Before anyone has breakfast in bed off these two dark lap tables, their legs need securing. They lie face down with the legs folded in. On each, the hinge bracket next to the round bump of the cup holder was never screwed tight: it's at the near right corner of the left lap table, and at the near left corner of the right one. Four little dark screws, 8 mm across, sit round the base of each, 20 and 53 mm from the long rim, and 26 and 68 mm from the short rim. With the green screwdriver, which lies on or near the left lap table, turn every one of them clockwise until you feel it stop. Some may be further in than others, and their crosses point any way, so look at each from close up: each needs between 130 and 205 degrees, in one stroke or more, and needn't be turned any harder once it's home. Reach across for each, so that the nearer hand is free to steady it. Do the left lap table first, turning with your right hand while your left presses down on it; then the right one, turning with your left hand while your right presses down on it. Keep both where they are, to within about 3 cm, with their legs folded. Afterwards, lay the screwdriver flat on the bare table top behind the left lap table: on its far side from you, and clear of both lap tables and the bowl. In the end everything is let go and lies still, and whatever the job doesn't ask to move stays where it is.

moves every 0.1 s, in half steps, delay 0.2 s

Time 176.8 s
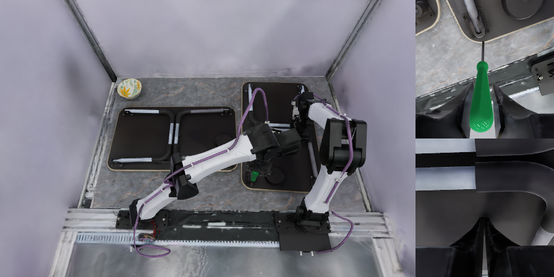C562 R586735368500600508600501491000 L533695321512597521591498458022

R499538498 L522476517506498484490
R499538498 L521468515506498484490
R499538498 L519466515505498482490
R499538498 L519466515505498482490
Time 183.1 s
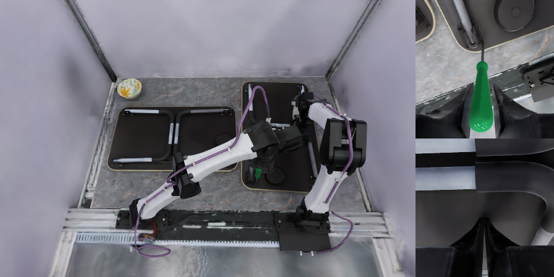C562 R586735368500600508600501491000 L537695324516596523592494460022

R499538498 L498496499
R499538498
R499538498
R499538498
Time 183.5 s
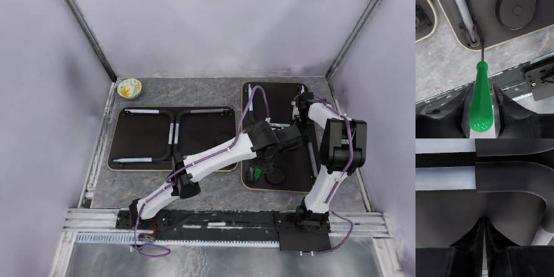C562 R586735368500600508600501491000 L536695324515596522592495460022

R499538498 L504500501
R499538498 L505500503
R499538498 L505500503
R499538498 L505500503
R499538498 L509502502
R499538498 L513506502501502498490
R499538498 L511512503
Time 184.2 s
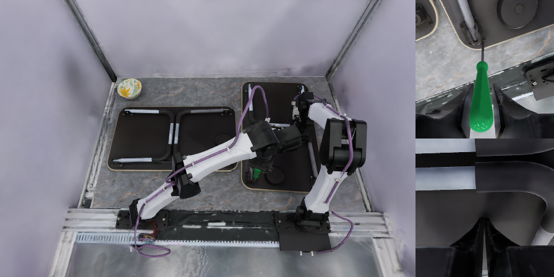C562 R586735368500600508600501491000 L536695324515596522592495460022

R499538498 L509524502
R499538498 L507530502499500504490
R499538498 L507530502497500505490
R499538498 L507526504499500504490
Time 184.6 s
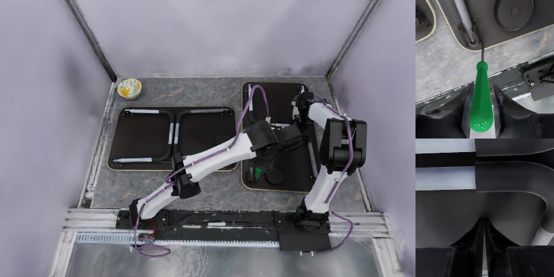C562 R586735368500600508600501491000 L537695324516596523592494460022

R499538498 L507524502
R499538498 L507526502
R499538498 L507526502
R499538498 L507526504
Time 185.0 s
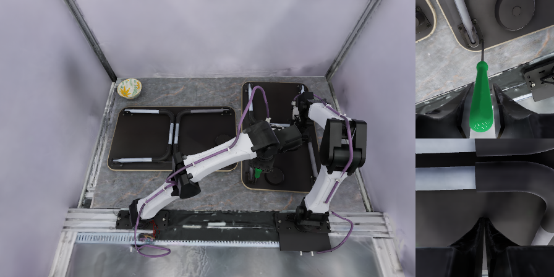C562 R586735368500600508600501491000 L537695324516596523592494460022

R499538498 L507526502
R499538498 L505528503
R499538498 L502532501498500507490
R499538498 L502528501498500507490
R499538498 L502520501
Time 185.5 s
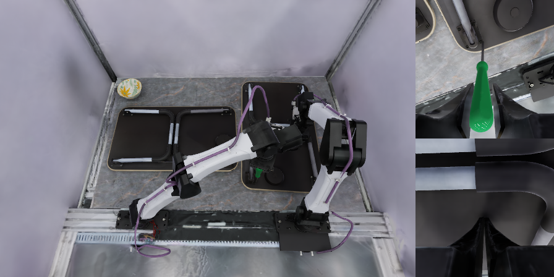C562 R586735368500600508600501491000 L537695324517596523592493460022

R499538498 L500512500
R499538498
R499538498
R499536498
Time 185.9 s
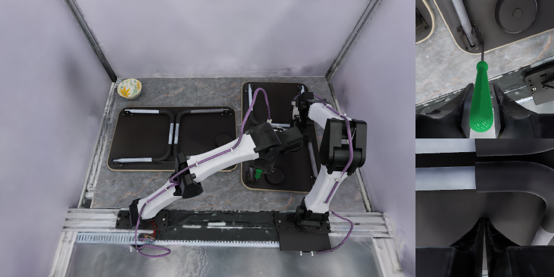C562 R586735368500600508600501491000 L538698324515596522592495460022

R499538498 L498488499499500498490
R499536498 L495474497500500494490
R499538498 L495474497
R499538498 L494474495
R499538498 L491468496
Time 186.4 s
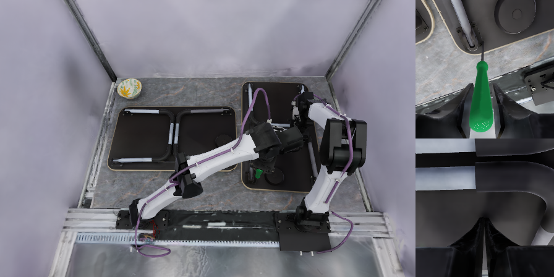C562 R586735368500600508600501491000 L538698324515596522592495460022

R499538498 L491468496
R499538498 L491468496
R499538498 L492468494
R499538498 L492470494
R499538498 L493470496
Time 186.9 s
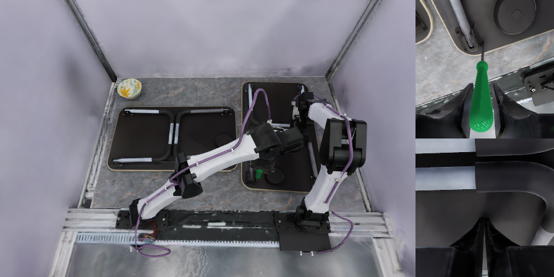C562 R586735368500600508600501491000 L538699324515596522592495461022

R499538498 L493476498
R499538498 L498486499
R499538498 L502496499
R499538498
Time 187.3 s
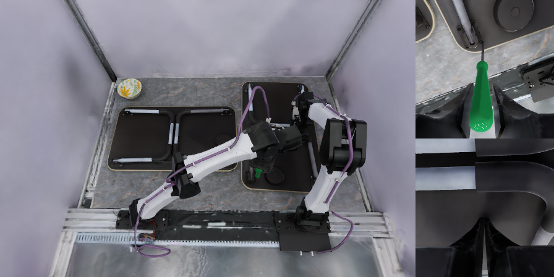C562 R586735368500600508600501491000 L537695324517596523592493460022

R499538498 L502504501
R499538498 L504504501
R499538498 L505504503
R499538498 L504504501
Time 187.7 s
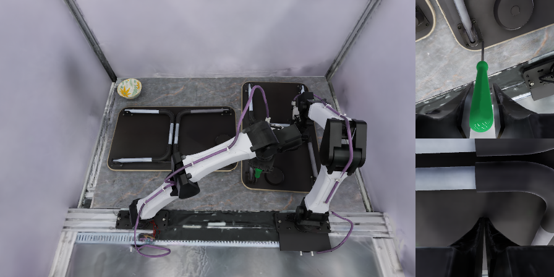C562 R586735368500600508600501491000 L537694324517596522592493460022

R499538498 L505504503
R499538498 L504504501
R499538498 L505504503
R499538498 L504504501
R499538498 L504504501
R499538498 L504504501
R499538498 L505504503
R499538498 L505504503
R499538498 L504504501
R499538498 L502506501
R499538498 L500510500
R499538498 L500510500
R499538498 L499510498
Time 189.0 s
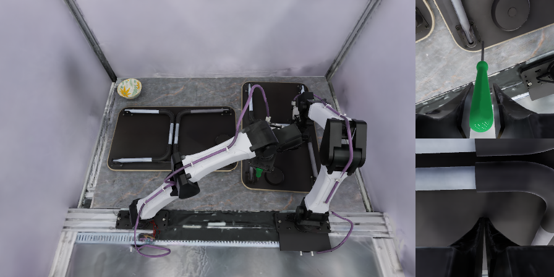C562 R586735368500600508600501491000 L537693324519596523591492460022

R499538498 L498510501
R499538498 L498508501
R499538498 L498504501
R499538498
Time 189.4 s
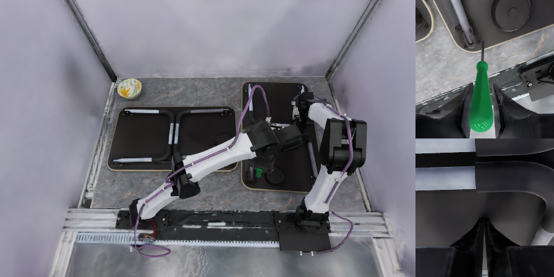C562 R586735368500600508600501491000 L537694324518596523591492460022

R499538498
R499538498
R499538498
R499538498 L495500497501500502490
R499538498 L490502495499502504490
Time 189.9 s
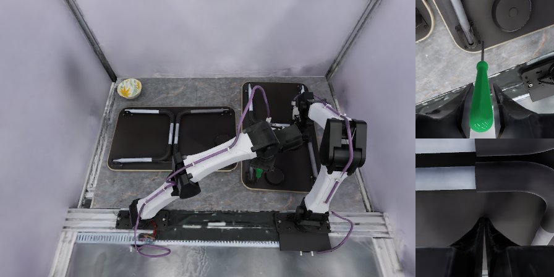C562 R586735368500600508600501491000 L537695324518596523592493460022

R499538498 L491506496
R499538498 L491508498
R499538498 L493510498500500506490
R499538498 L498506501
R499538498 L501504502
R499538498 L499504502
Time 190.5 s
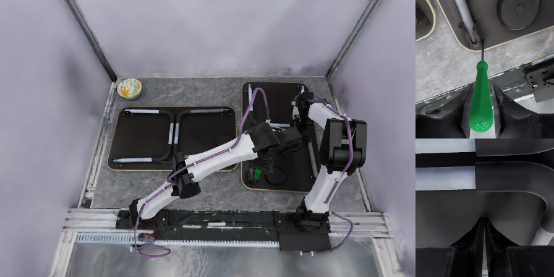C562 R586735368500600508600501491000 L536697323514597521592495460022

R499538498
R499538498
R499538498
R499538498
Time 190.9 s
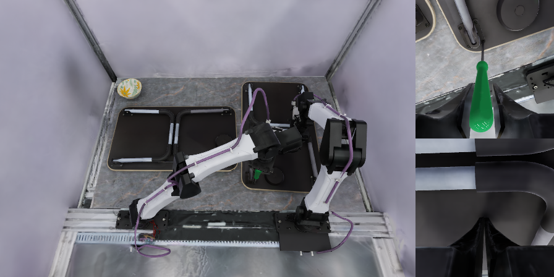C562 R586735368500600508600501491000 L537698324514597522592495460022

R499538498
R499538498
R499538498
R499538498
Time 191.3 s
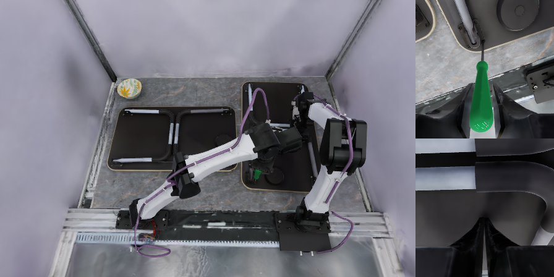C562 R586735368500600508600501491000 L537698324514597522592495460022

R499538498
R499538498
R499538498
R499538498
R499538498 L499506502501504502490
R499538498 L498508501501508502490
R499538498 L500508500502518501490
R499538498 L502510499503528503490
R499538498 L502510499503540503490
R499538498 L502510499506550505490
R499538498 L502512499506556505490
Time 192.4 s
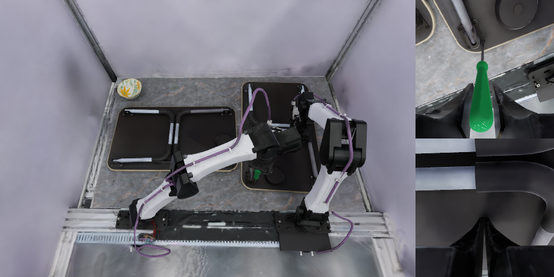C562 R586735368500600508600501491000 L537698324516596521589495455022

R499538498 L504512499506560505490
R499538498 L504514499506562505490
R499538498 L504514499506562507490
R499538498 L502514499506546505490
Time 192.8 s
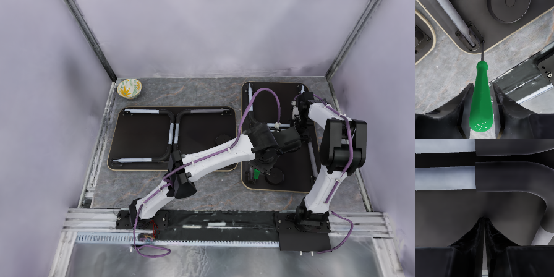C562 R586735368500600508600501491000 L537698324521596518576496435022

R499538498 L500512500504532505490
R499538498 L500514500504518505490
R499538498 L500514500504512505490
R499538498 L500500500500500500490
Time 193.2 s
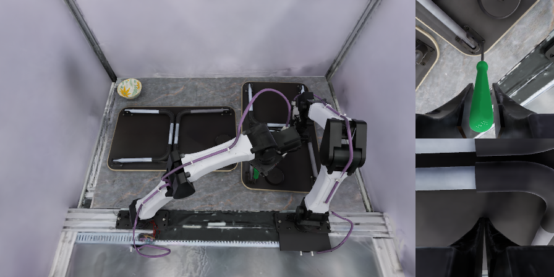C562 R586735368500600508600501491000 L537698324524596515562497422022

R499538498
R499538498
R499538498
R499538498
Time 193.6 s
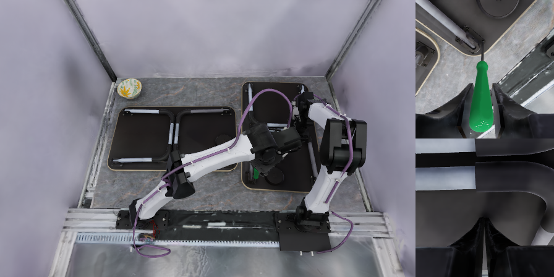C562 R586735368500600508600501491000 L537698323524596515561497420022

R499538498
R499538498
R499538498
R499538498
R499538498
R499538498
R499538498
R499538498 L500500500502516501490
R499538498 L501502498502532501490
R499538498 L501504498504548501490
R499538498 L503506497505558503490
R499538498 L503506497505562503490
R499538498 L503508497505564503490
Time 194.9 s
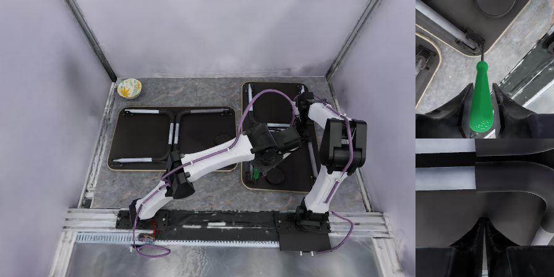C562 R586735368500600508600501491000 L538698323525596513552498415022

R499538498 L504510499505566503490
R499538498 L503512497505566503490
R499538498 L503512497507566504490
R499538498 L503514497507566504490
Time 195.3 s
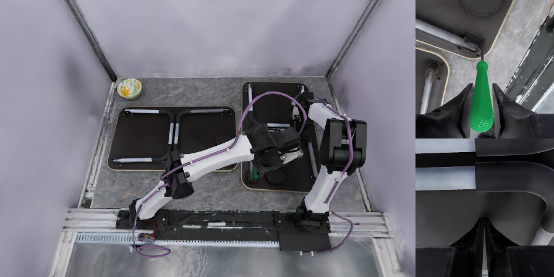C562 R586735368500600508600501491000 L538698323528596507528499404022

R499538498 L503514497507568504490
R499538498 L502514499507568504490
R499538498 L502516499507568504490
R499538498 L504516499508568506490
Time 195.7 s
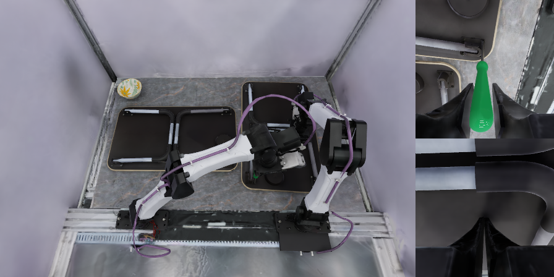C562 R586735368500600508600501491000 L538698323529596501502501400022

R499538498 L504518499508566506490
R499538498 L504518499510566505490
R499538498 L504520499510566505490
R499538498 L504522499510568507490
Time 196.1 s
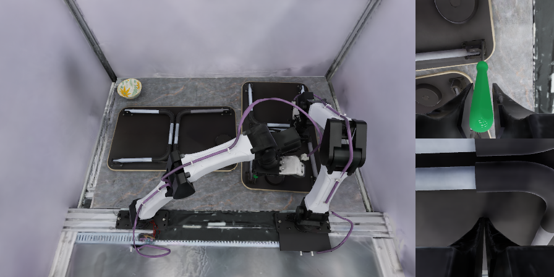C562 R586735368500600508600501491000 L539698322528596495475503403022

R499538498 L504524501510568507490
R499538498 L504526501510568507490
R499538498 L504526501510566507490
R499538498 L504528499510566507490
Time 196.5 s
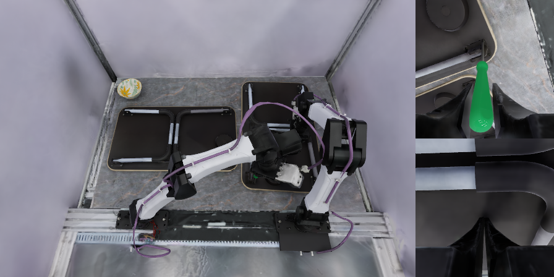C562 R586735368500600508600501491000 L539698321525596491449505414022

R499538498 L504530499512566507490
R499538498 L504530499512566507490
R499538498 L504530499515566508490
R499538498 L504530499515568508490
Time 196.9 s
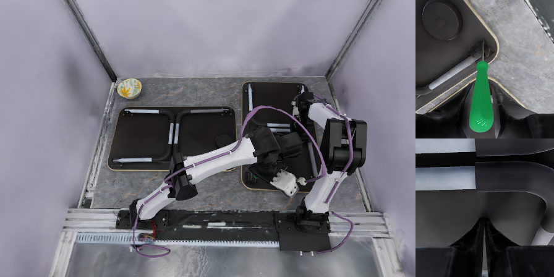C562 R586735368500600508600501491000 L539698320522597489431507428022

R499538498 L504532499515568508490
R499538498 L503532497517566510490
R499538498 L503532497517566510490
R499538498 L503530497517566510490
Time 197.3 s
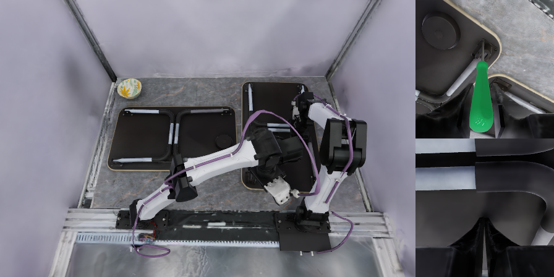C562 R586735368500600508600501491000 L538698318517598488414509450022

R499538498 L503530497518566511490
R499538498 L503528497520566511490
R499538498 L503526495520566511490
R499538498 L503526495520566513490
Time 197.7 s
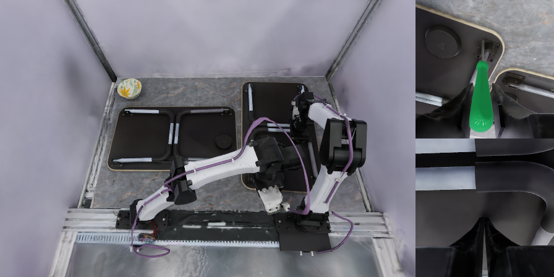C562 R586735368500600508600501491000 L538699315510599492403509479022

R499538498 L503526497520564513490
R499536498 L503526497521564515490
R499536498 L504524501516548512490
R499536498 L507522504510534507490
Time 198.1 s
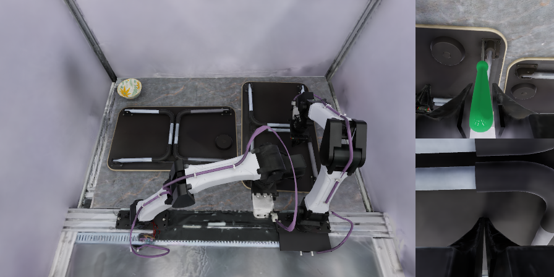C562 R586735368500600508600501491000 L538699312504600499400505507022

R499538498 L500500500500500500490
R499536496 L500500500500500500490
R499536496
R499536496
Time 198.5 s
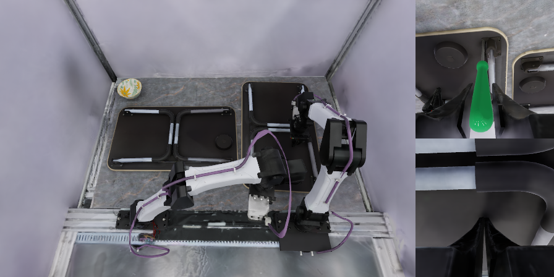C562 R587735368500600508600501491000 L537699312502600502402502517022

R499536498
R499536496 L498486501497496497490
R499536496 L496472499496490493490
R499536498 L494460500495486491490
R499536498 L491450498497484488490
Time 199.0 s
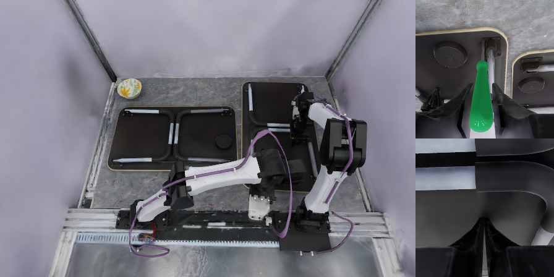C562 R587735368500600508600501491000 L537699312503600502401502516022

R499534498 L493442506491464482490
R499534496 L495436512486444479490
R499536498 L497430526476410474490
R499534498 L499430534468386470490
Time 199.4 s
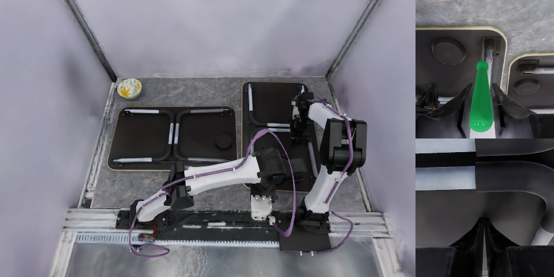C562 R587735368500600508600501491000 L537698312505600501400505506022

R499536496 L493452533459368474490
R499536496 L489478528455360480490
R499536496 L494488521453356482490
R499536496 L504482515458352479490
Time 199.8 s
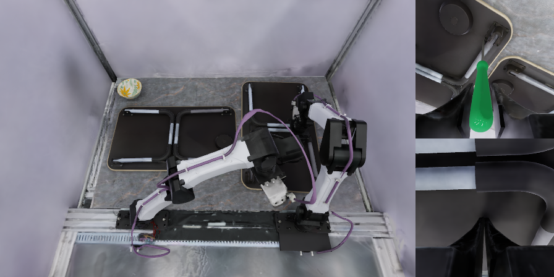C562 R587735368500600508600501491000 L538688320521598500409519462022

R499536498 L513478515464350475490
R499536498 L515476516467348474490
R499536496 L514478521472346475490
R499536496 L512478526476344476490
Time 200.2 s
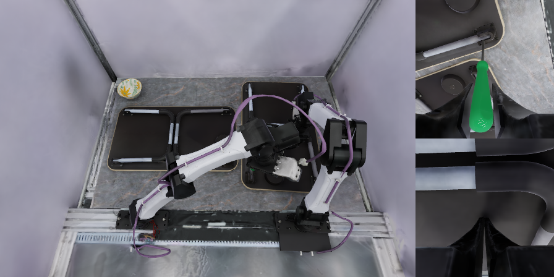C562 R587735368500600508600501491000 L535689325527596501465511407022

R499536496 L508480529476342476490
R499536498 L505482530479342477490
R499538498 L500484529479340477490
R499538496 L499484532479340477490
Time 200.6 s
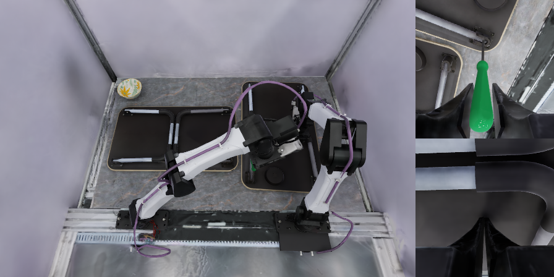C562 R587735368500600508600501491000 L535689327529595512536501407022

R499538498 L496488530477342478490
R499538496 L490492530475342478490
R499538498 L492496523483384484490
R499538496 L494498516489426491490
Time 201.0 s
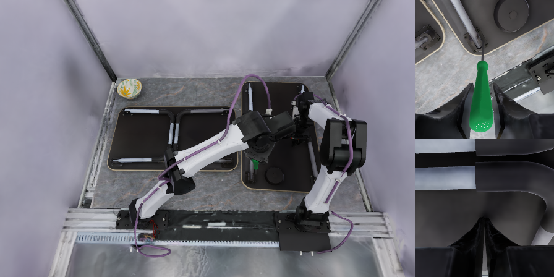C562 R587735368500600508600501491000 L535689330523595522589489456022

R499538496 L495502510495462497490
R499538498 L495506506499480502490
R499538498 L495512506499490504490
R499538498 L494516508500494506490
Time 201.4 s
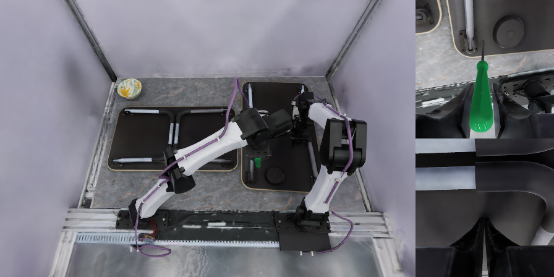C562 R587735368500600508600501491000 L535689331519595525598482493022

R499538498 L496514507502496506490
R499538498 L496516509502498506490
R499538496 L496520509500498506490
R499538496 L496522509500498508490
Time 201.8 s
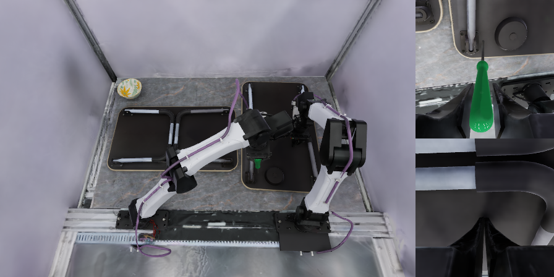C562 R587735368500600508600501491000 L535692332517596524599484495022

R499538496 L496514509
R499538498 L496506509
R499538498 L495492510
R499538496 L494482508
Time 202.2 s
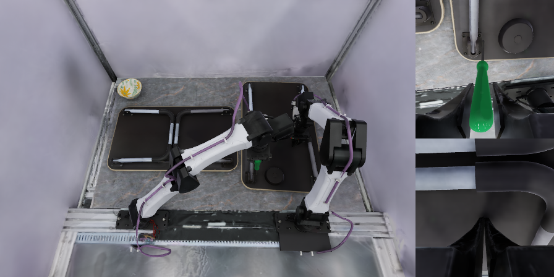C562 R587735368500600508600501491000 L535697332513596523599488496022

R499538496 L492480509
R499538496 L492482509
R499538498 L492484507
R499538498 L493488506
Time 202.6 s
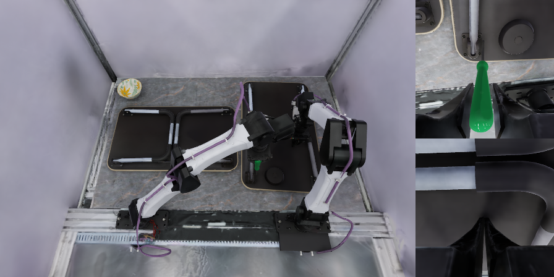C562 R587735368500600508600501491000 L536697332513596523599488496022

R499538496 L496496501
R499538496
R499538498
R499538496
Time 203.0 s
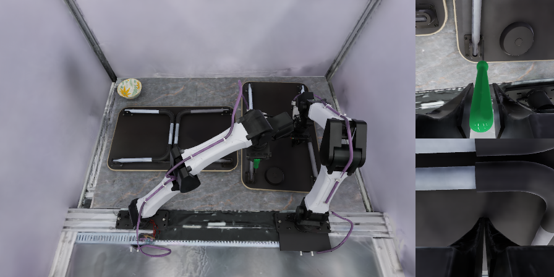C562 R587735368500600508600501491000 L535695333513596525599488497022

R499538496
R499538498
R499538496
R499538496
R499538498 L502508501
R499538498 L503514503
R499538496 L504516505
R499536496 L506514505498500501490
R499538498 L506504505
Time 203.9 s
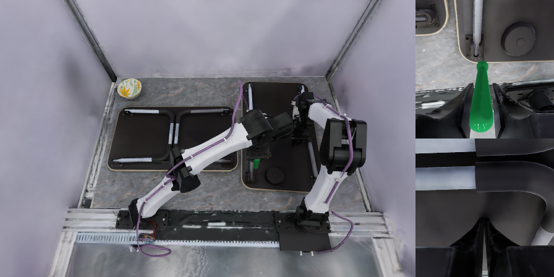C562 R587735368500600508600501491000 L534696333512596524599489497022

R499538496 L505510503498500501490
R499538498 L501512502
R499538496 L501512502
R499538498 L501510502
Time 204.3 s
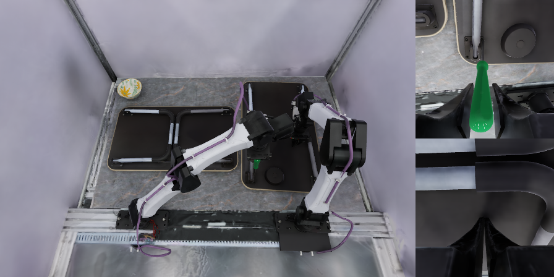C562 R587735368500600508600501491000 L535697333511596524599489497022

R499538498 L501510502
R499538498 L501510502
R499538496 L501510502
R499538498 L501508502
R499538496 L501508502
R499538498 L501508502
R499538496 L501508502
R499538496 L500508500
